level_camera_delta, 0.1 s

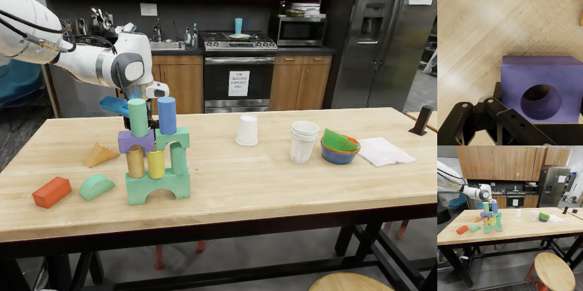R -227 466 808, 0 100 0, -84 0 55, 76. Camera 487, 1 50 87, 100 -3 0

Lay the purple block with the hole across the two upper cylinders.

R501464497500501500460
